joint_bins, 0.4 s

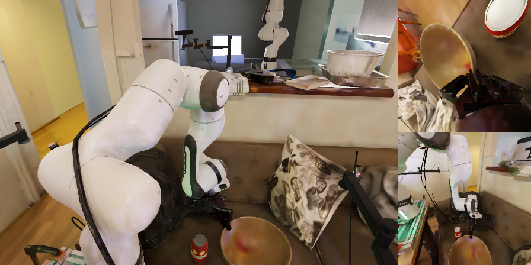R joints -17 56 -1 -114 -68 148 76, 430 -213 269, -21 -47 -86, 41 76 -51, 16. Camera -282 -255 1072, 87 20 -44, 23 -97 0

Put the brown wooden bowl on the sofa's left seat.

128 128 128 128 128 128 128 0
